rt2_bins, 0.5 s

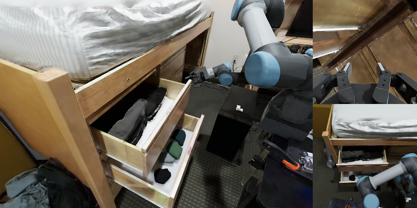R 578 -277 -562, 77 42 -48, 63 -39 67, 50. Camera 135 693 0, 49 -63 -60, -78 -62 2

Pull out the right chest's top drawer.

0 190 130 164 87 68 125 85
